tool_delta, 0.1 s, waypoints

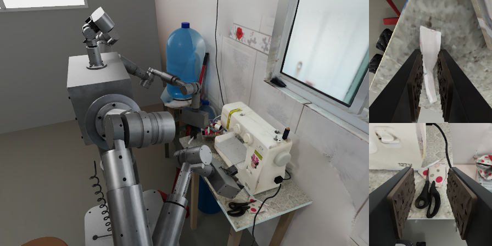R 192 644 547, 68 68 28, 38 0 -93, 28. L 54 801 1036, -3 99 -14, 83 -6 -56, 12. Camera 821, 0 56 83, 100 0 0

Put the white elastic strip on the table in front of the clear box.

R500500500500500500499 L500500502500499501505
